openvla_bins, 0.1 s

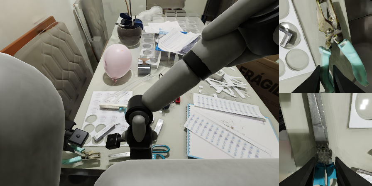R 9 213 492, 4 69 72, 3 -72 69, 31. L -234 194 488, 24 73 64, -28 68 -67, 18. Base. Camera 525, -1 -70 -72

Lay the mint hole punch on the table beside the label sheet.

127 128 131 129 128 128 76 129 131 132 128 129 128 16 128 128 128
